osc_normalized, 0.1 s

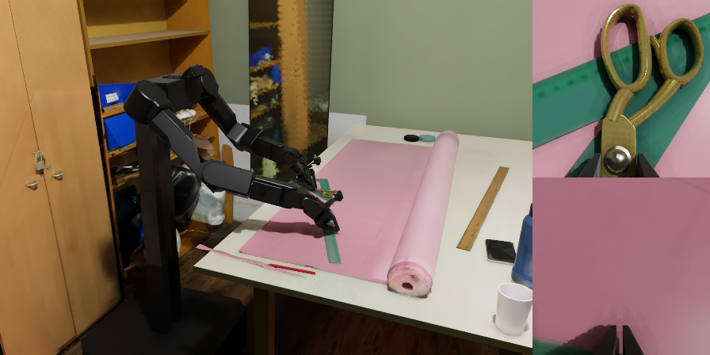R 681 -92 26, 61 35 -71, 48 -88 -1, 3. L 496 287 19, 64 -6 -77, -9 -100 0, 20. Camera 996 -1663 796, -33 88 -34, 94 35 0

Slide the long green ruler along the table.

[0.001, -0.001, -0.009, 0.000, 0.000, 0.000, 0.93, -0.001, -0.004, -0.004, 0.000, 0.000, 0.000, 1.00]
